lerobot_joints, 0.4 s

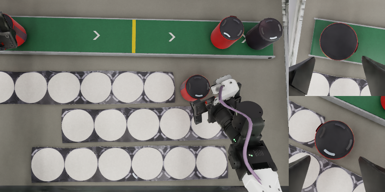R joints 7 80 46 -3 -14 -10, 378 -227 121, 73 33 -59, 40 -92 -1, 91. L joints 9 118 102 -24 -1 0, 554 400 158, 75 13 -65, 17 -99 0, 90. Camera 303 -12 878, 10 -3 -99, 1 -100 3
{"right_j1.pos": 6.6, "right_j2.pos": 80.1, "right_j3.pos": 46.2, "right_j4.pos": -2.9, "right_j5.pos": -13.6, "right_j6.pos": -10.4, "right_grip.pos": 99, "left_j1.pos": 9.2, "left_j2.pos": 117.7, "left_j3.pos": 102.3, "left_j4.pos": -24.1, "left_j5.pos": -0.5, "left_j6.pos": -0.1, "left_grip.pos": 99}

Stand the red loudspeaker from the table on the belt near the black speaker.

{"right_j1.pos": 7.9, "right_j2.pos": 88.9, "right_j3.pos": 47.4, "right_j4.pos": 5.3, "right_j5.pos": -12.4, "right_j6.pos": -9.4, "right_grip.pos": 100, "left_j1.pos": 9.2, "left_j2.pos": 117.7, "left_j3.pos": 102.3, "left_j4.pos": -24.1, "left_j5.pos": -0.5, "left_j6.pos": -0.1, "left_grip.pos": 100}
